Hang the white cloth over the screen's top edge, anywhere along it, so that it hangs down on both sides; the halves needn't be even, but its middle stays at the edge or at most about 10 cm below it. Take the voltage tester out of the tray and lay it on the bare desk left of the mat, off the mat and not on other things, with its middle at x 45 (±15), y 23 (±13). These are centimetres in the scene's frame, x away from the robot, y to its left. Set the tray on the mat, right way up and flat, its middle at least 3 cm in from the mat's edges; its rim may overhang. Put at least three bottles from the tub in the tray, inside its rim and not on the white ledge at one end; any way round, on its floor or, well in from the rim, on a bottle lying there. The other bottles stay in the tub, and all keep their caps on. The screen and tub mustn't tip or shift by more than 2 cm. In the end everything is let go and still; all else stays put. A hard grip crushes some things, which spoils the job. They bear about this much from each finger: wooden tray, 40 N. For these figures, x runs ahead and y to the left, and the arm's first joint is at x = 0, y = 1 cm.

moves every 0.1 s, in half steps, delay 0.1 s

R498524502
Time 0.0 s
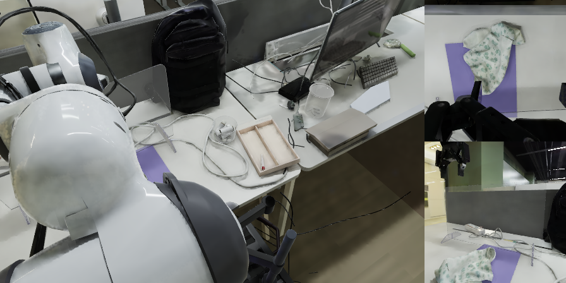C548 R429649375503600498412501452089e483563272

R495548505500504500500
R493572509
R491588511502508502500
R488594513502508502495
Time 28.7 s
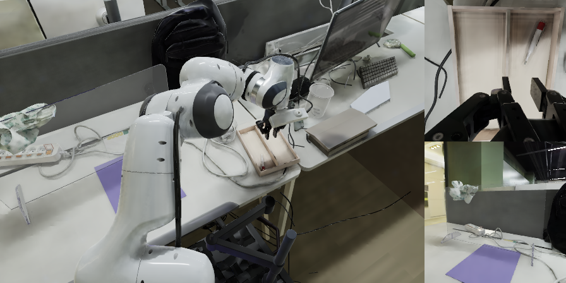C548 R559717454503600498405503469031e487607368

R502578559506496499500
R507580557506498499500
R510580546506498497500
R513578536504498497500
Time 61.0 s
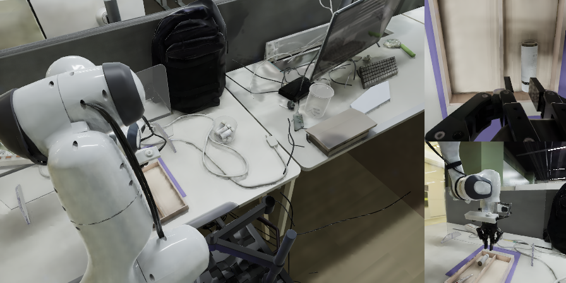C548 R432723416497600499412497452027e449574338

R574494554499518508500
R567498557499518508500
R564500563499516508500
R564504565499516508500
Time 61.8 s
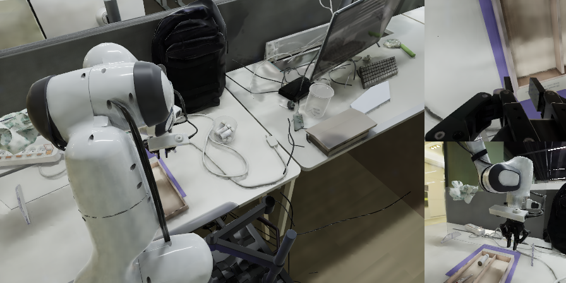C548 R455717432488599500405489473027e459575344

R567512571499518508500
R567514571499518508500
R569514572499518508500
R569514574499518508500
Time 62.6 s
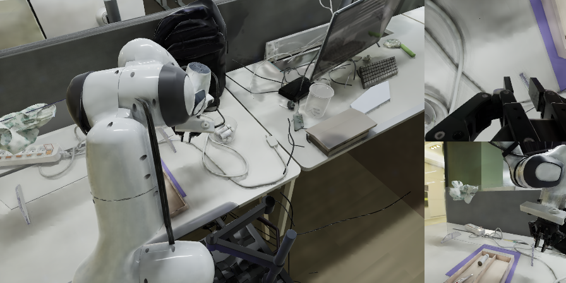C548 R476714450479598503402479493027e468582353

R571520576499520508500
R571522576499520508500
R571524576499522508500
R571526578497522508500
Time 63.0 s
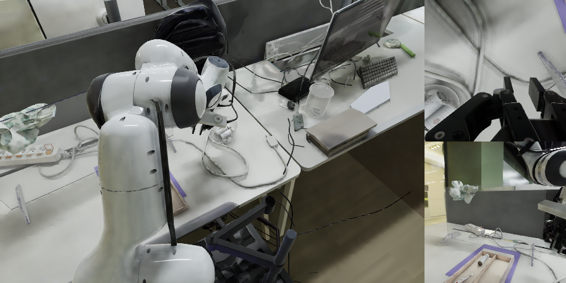C548 R487712459475597505403475502027e473587358

R571528578497522508500
R572530580497524506500
R572532582497524506500
R572534582497524508500
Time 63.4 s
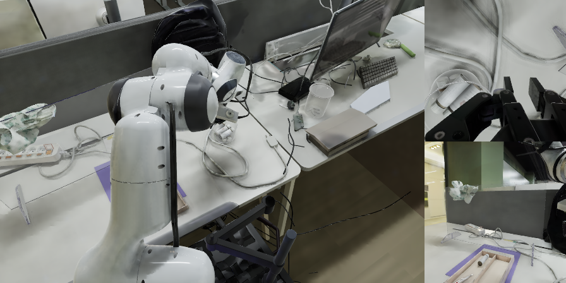C548 R497712467472596507405471511027e478594363

R570534582497524508500
R572536582497524508500
R572538582497524508500
R568546583499524508500
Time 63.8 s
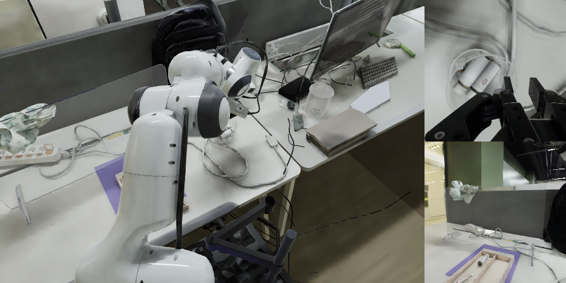C548 R509712477468594510409467523027e485605368

R560550578499524508500
R542550566499518506500
R521560553499512504500
R502564543500508502500
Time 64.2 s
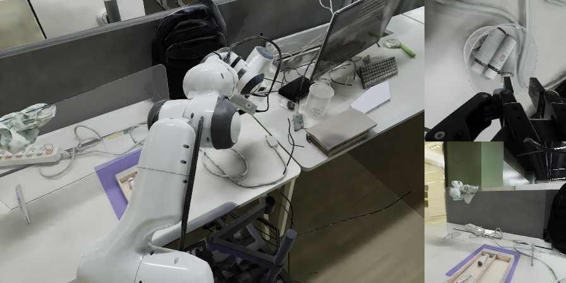C548 R517715485466593512412464531027e491617372

R493564535500506502500
R492554527
R493548521
R496544516
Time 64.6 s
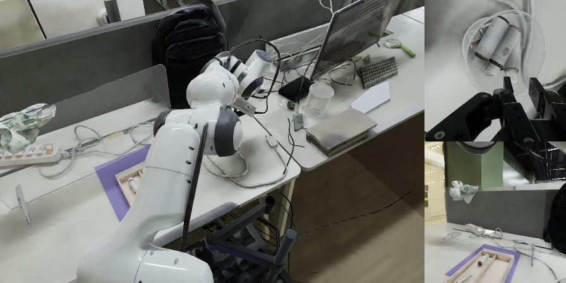C548 R516720488466593512412464531027e493625373

R494542513
R494544511
R493544509
R493546509
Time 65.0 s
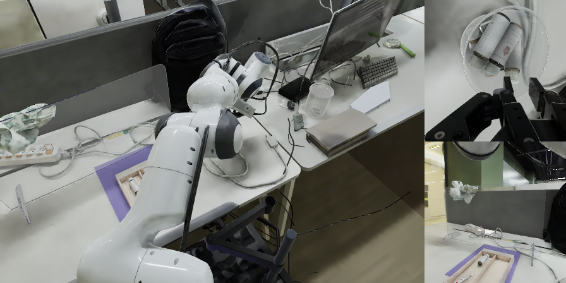C548 R515722489466593512412464531027e493628374

R495540509
R497534510
R499530510
R499528508
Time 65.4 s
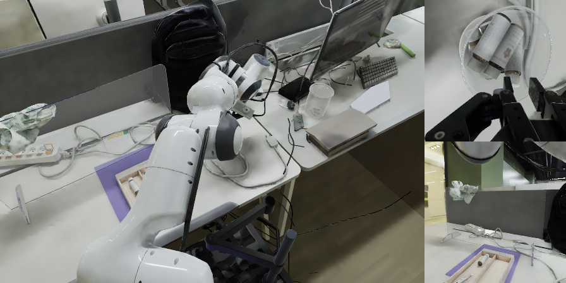C548 R515724489466593512412464531027e493630374

R499526508
R499528508
R499526506
R501520506
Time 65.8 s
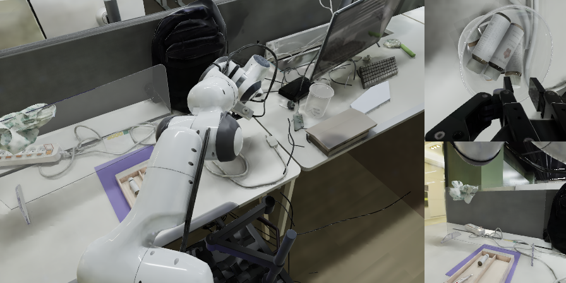C548 R514726489465593512413463533027e493631374

R503510506
R503500506
R501496506
R500494502
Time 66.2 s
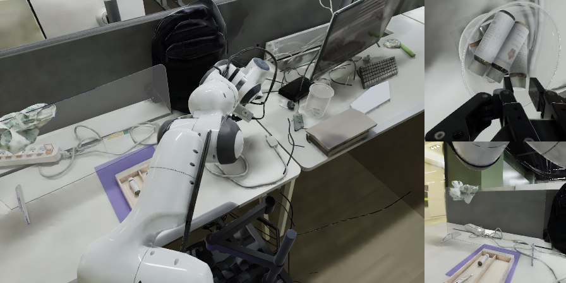C548 R515728490466593513413463533027e493633374

hold
hold
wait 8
R497506496498500502500
R497510496497502504500
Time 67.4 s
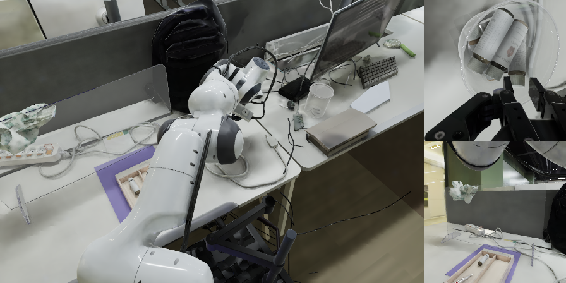C548 R515728490466593513413463533027e493633374

R494514497
R494518499
R496516499
R496518501
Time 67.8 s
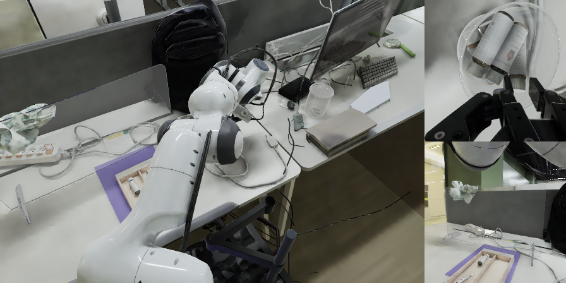C548 R514729489465593512414463534027e493634374

R495518505
R497514506
R499510508
R501506508
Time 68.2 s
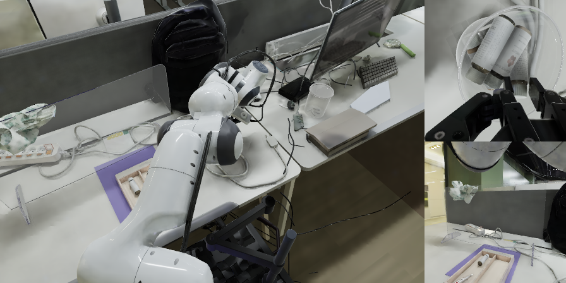C548 R513731489465593512414463534027e493634374

R501506508
R501506508
R501506508
R503504508
R503504506
R503504504
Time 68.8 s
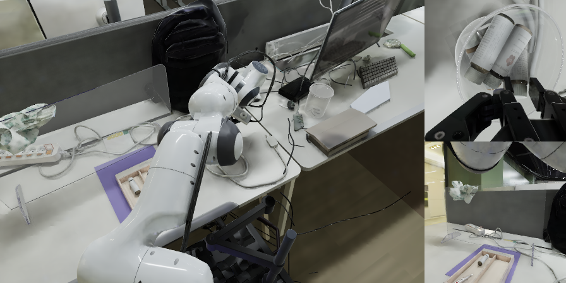C548 R513731489465593512414463535027e493635374

hold
hold
hold
hold
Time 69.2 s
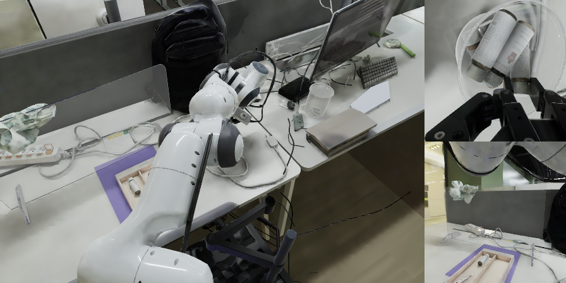C548 R513732490465593513414462535027e494637374

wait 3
R498498498
R498498498
hold
R498498498498498500474
R498498498498498500474
R500498498500500500477
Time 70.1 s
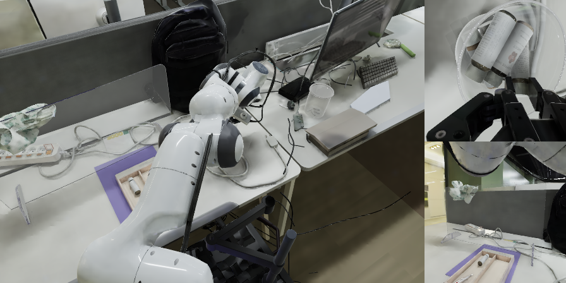C548 R513732490464593512414462534020e494637374

R502500498500500500480
R502500498500500500480
R500500500500500500480
R500500500
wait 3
R500488500
R500476500
R498464500
R498454500
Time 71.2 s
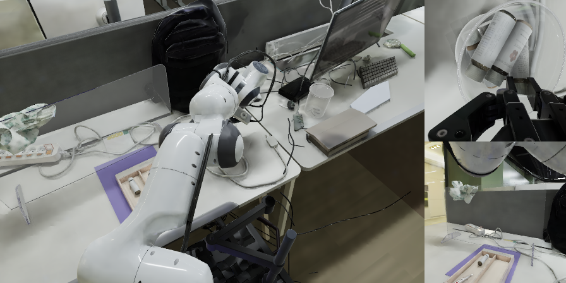C548 R513731490464593513414462534020e494636374

R496442497
R497436496
R497424492
R498416488
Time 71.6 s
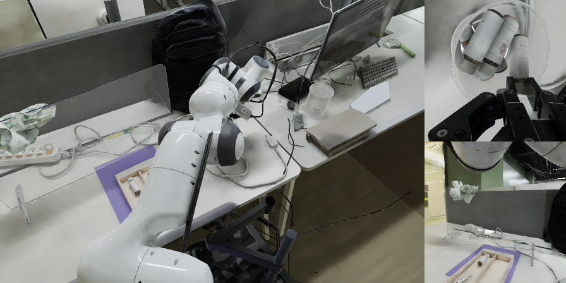C548 R513725492464592514414461534020e494634374

R498410484
R499408480494500497490
R501432476494500497490
R501460474492500497490
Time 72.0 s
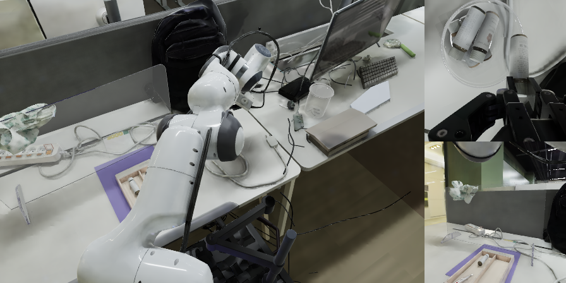C548 R512711493463592515415460534020e494628373

R503484474493500495490
R503498474493498495490
R503500476495498495490
R503498478495498495490
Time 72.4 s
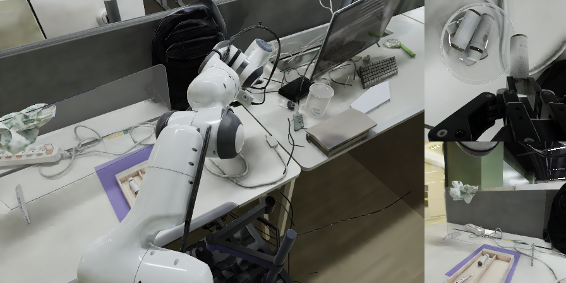C548 R512710493463592514415460534020e493626373

R500496482497498496490
R500498484
R500504488
R501508492
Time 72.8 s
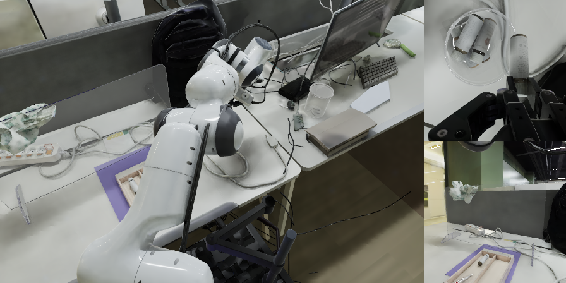C548 R512708490464593512414462534020e493623373

R502510498
R504508503
R503506506
R501502508
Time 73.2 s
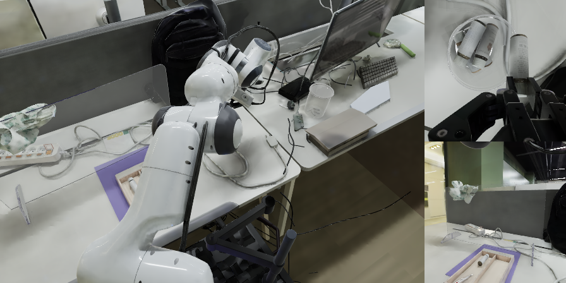C548 R513709489465593512414463534020e492621372

R499500508
R499498506
R499500506
R499500504
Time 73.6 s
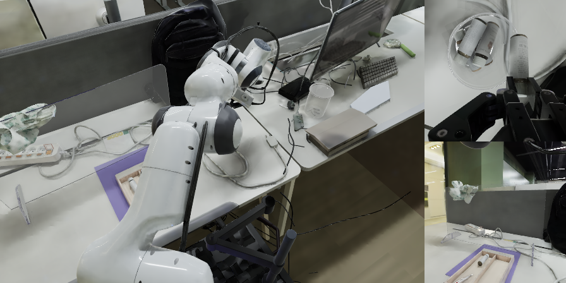C548 R513709490465593512413463534020e492621372

R499500504
R499500504
R499500504
R499500504
R499500504
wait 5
R484502480496494497490
R471502460495488495490
R456502436491480493490
R449498415489476489490
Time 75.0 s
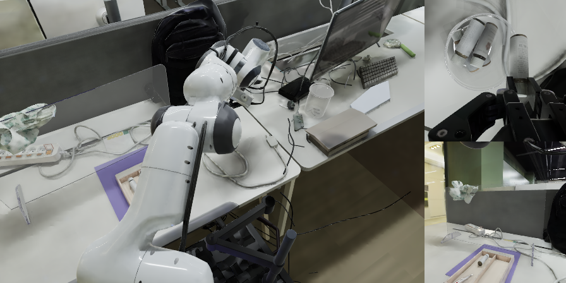C548 R510710488465593510412464530020e490619372

R446492400490474487490
R446486390488474484490
R447486382488474484490
R449488378488474484490
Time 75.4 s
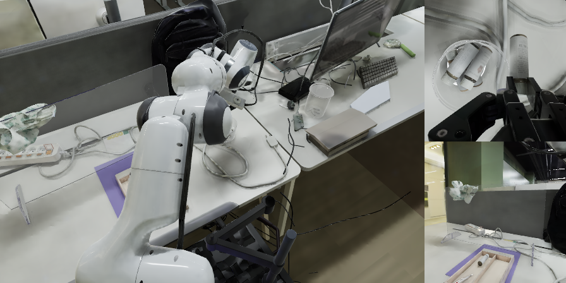C548 R502711481469595503407469521020e485611371

R452490377488474486490
R454492375490474487490
R454492375490472487490
R456492377490472487490
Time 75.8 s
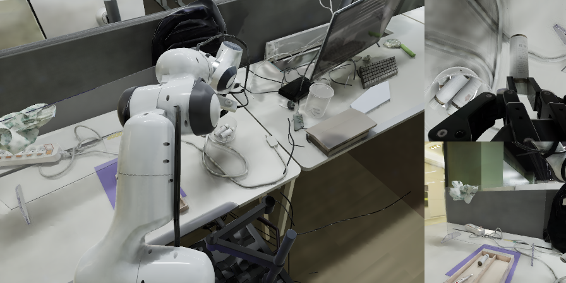C548 R493712467476597493403476508020e477599366

R454492377490472487490
R455494379490474485490
R457496379492474485490
R457496379492472487490
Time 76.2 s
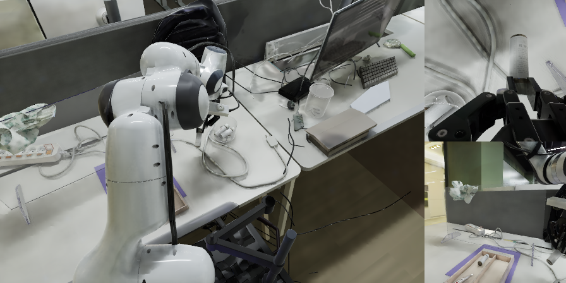C548 R486713455484598486402483496020e471592361

R459496380492472487490
R461496380492472487490
R463496382492472487490
R461496384494472487490
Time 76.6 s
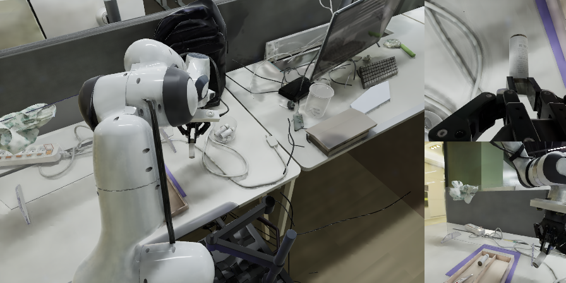C548 R478715442492597479402488483020e466585356

R463496384494472487490
R463496384494472487490
R462496386494472487490
R462496386494474487490
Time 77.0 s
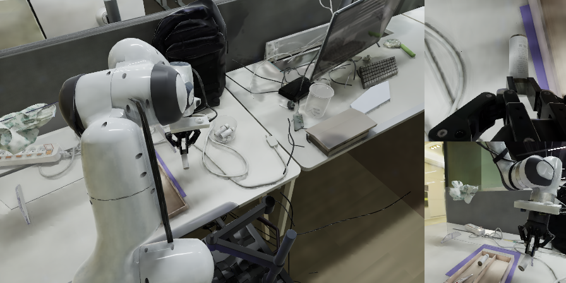C548 R472716431500597475405492470020e463581352

R462496388494474487490
R464496388494476487490
R464496390494476487490
R462496390494476487490
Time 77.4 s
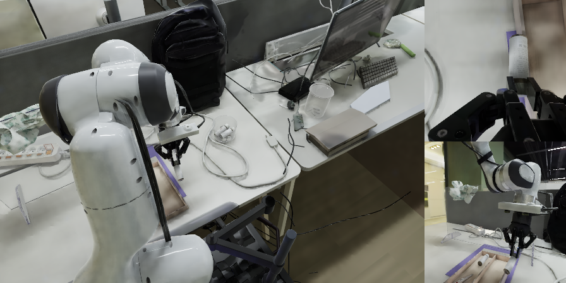C548 R464718417510595470411496456020e458577346

R463504394494474485490
R463514398494474485490
R476510422497482490490
R486522440499490494490
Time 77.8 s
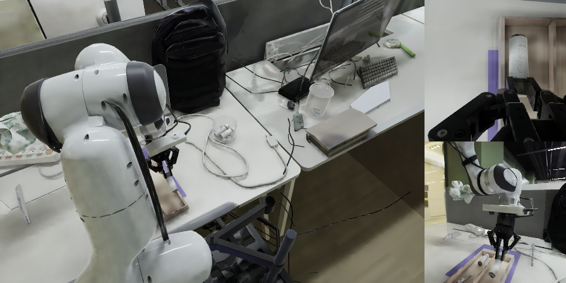C548 R458721405521593468417499444020e455575343

R496528453
R503526462
R504530468
R503534474
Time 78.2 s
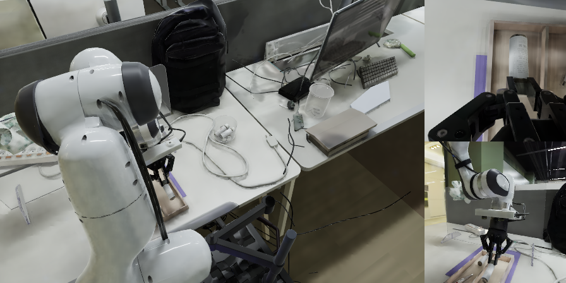C548 R457725402521593469419499442020e453576343

R503534478
R504532482
R504524482
R504520484
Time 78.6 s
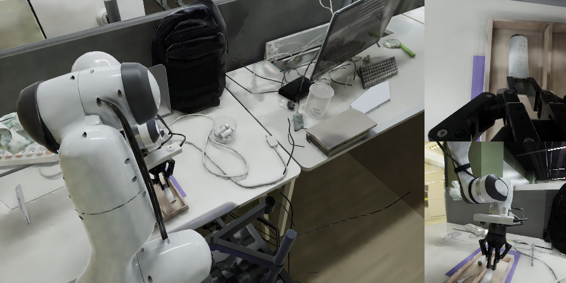C548 R457729401522592469419500442020e452577345

R502518486
R502520486
R502520486
R502516486
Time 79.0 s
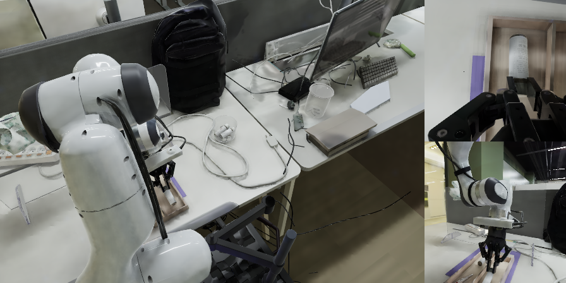C548 R457732401522592469419500441020e452579346

R502510488
R502504488
R499502490
R499500490
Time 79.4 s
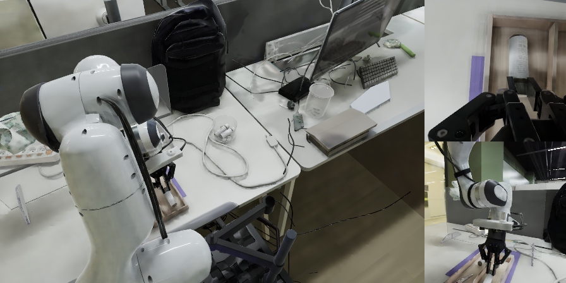C548 R457733400522592469419500441020e451579347

R499500490
R501500490
R503500490
R505500491
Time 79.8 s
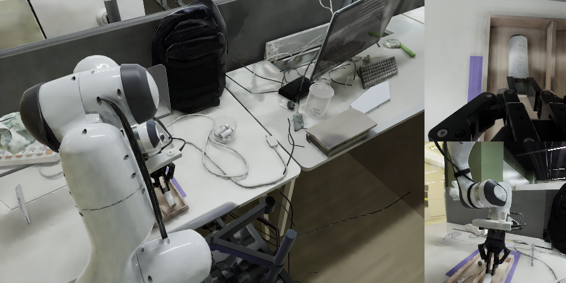C548 R456733400522592469418500443020e451579347

R505500493
R503498496
R500496498
R500494500
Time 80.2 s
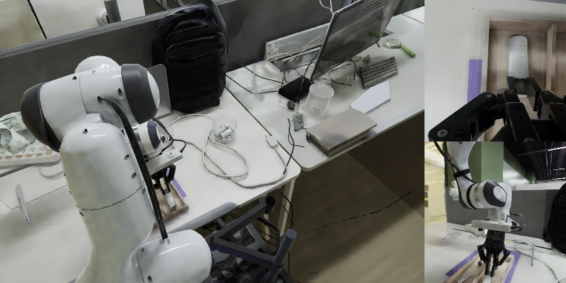C548 R457734399522592469418501443020e452579347

R500494500
R500494500
R500494500
R500496500
R500496498
hold
